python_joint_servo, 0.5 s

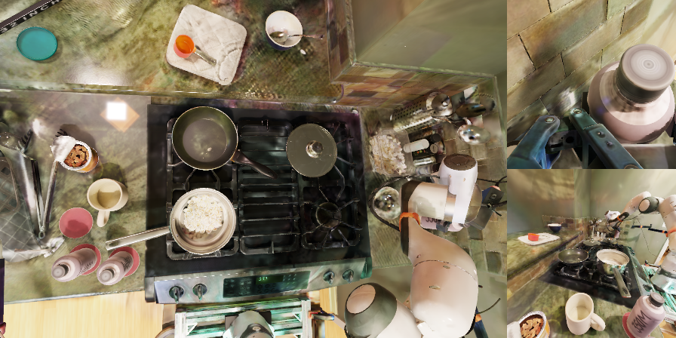R joints -44 38 -3 -77 -51 111 -73, 380 -667 143, -51 -59 -63, -75 66 -2, 64. Camera 444 216 929, 13 -23 -96, -1 -97 23
arm.servo_j([-0.774, 0.666, -0.059, -1.339, -0.887, 1.943, -1.278])
arm.gripper.move(0.064)

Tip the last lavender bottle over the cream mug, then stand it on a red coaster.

arm.servo_j([-0.682, 0.505, -0.018, -1.275, -0.820, 1.581, -1.335])
arm.gripper.move(0.024)
